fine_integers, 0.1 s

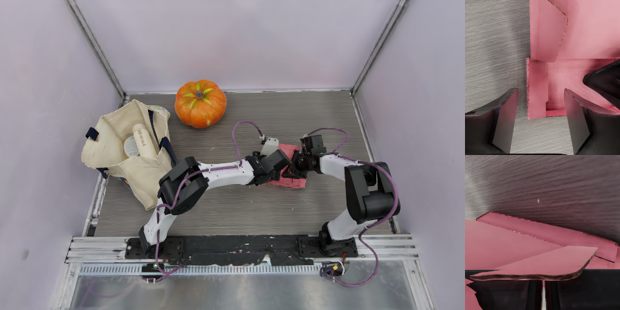R 286 -188 17, 36 41 -84, -22 -84 -50, 0. L 286 -110 47, 64 -20 -74, -20 -98 9, 56. Camera -168 12 962, 50 1 -87, -1 -100 -2
28613,-18774,1680,-25894,4231,-4206,0,28649,-11038,4682,27799,-2320,10564,5642

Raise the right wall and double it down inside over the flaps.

27849,-19429,794,-26355,4469,-3801,0,28954,-11437,6206,27527,-2135,11007,5580
